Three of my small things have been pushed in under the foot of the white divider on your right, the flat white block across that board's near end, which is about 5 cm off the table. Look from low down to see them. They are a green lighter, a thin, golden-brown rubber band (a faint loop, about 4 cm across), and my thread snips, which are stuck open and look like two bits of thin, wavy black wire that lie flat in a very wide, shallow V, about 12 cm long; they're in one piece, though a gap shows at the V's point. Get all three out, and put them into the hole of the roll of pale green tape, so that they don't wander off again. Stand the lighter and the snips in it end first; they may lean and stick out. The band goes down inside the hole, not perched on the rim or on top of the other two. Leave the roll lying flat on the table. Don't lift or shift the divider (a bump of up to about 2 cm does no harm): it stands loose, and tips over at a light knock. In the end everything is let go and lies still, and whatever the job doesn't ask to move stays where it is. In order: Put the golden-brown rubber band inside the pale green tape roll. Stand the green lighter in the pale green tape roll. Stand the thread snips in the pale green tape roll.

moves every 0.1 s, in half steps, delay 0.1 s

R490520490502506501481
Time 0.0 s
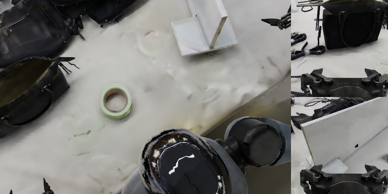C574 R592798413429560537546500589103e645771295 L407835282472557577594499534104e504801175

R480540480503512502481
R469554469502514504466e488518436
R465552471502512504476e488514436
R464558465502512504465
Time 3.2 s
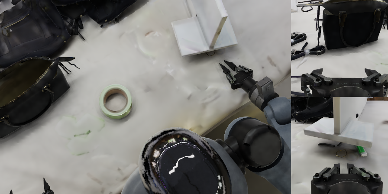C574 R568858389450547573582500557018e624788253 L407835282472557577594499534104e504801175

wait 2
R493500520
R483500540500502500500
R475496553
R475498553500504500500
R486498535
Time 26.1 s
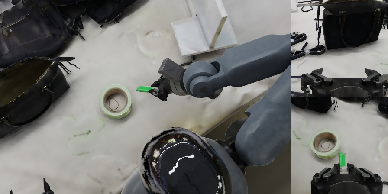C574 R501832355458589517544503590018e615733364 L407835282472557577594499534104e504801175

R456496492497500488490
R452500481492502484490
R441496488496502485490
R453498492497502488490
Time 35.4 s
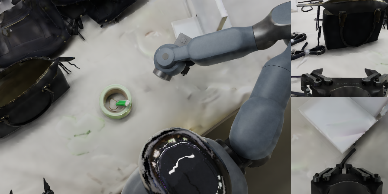C574 R530860385516595526586500449009e600754374 L407835282472557577594499534104e504801175

R493490500e501506498
Re502510497
hold
hold
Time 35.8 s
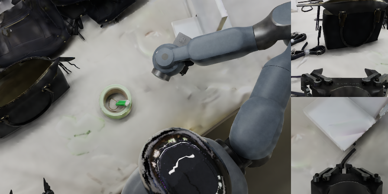C574 R529858384516595527586500449009e601754374 L407835282472557577594499534104e504801175

hold
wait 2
R492488474496496509491
R485474446491494518491
R489478452492494514491
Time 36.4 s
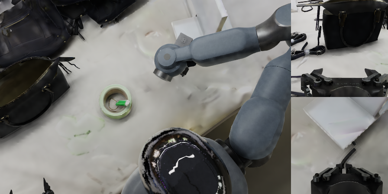C574 R528856382511596525587503450009e603754373 L407835282472557577594499534104e504801175

R473468449491492518491
R457452437488492526491
R438436436487490528491e537510475
R428430443487490528491e520520483
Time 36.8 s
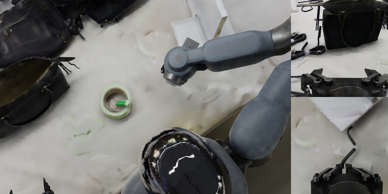C574 R521848370495598518588513454009e611753368 L407835282472557577594499534104e504801175

R419430448487490528491
R416430452487490528491
R423446459489492524491
R436464462489494522491
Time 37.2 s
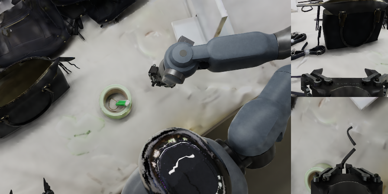C574 R505834360476597508587526459009e612760366 L407835282472557577594499534104e504801175

R441470463488494519491
R461480475493496512491
R458488476492496514491
R444488468491494518491e481558488
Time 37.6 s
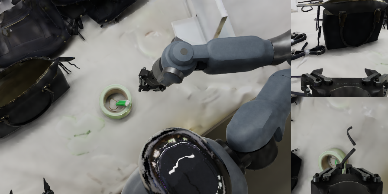C574 R494828354464593501586533460009e610771365 L407835282472557577594499534104e504801175

R435488463489494522491
R455492476492496514492
R457500477492496514492
R448502473491494516492e478564476
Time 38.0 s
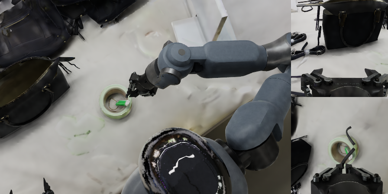C574 R484826348453588494582542462009e606780363 L407835282472557577594499534104e504801175

R450506470491494516492e475572471
R457504477492496514492
R474504485494498508492
R480502490495500506492
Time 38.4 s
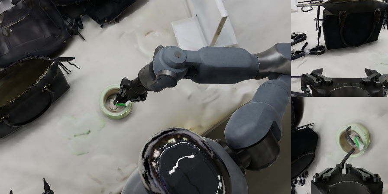C574 R474827343445583488580548463009e602791358 L407835282472557577594499534104e504801175

R478502489495498506492e485544474
R481502488495498506492e482548471
R483502492496500505492
R486502495498500503492
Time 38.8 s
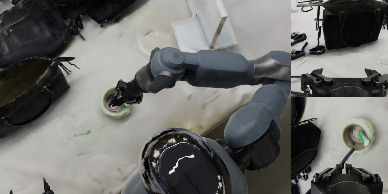C574 R471827341442580485578550463009e599797355 L407835282472557577594499534104e504801175

R486502495498500503492
R488502493498498503492e490526480
R490504493498498503492e490530477
R491502496
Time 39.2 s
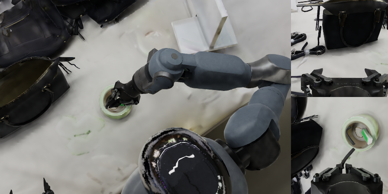C574 R468827340440578484577552463009e598800353 L407835282472557577594499534104e504801175

R496502499
hold
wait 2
R502524504496504499492
R504542505492508497492
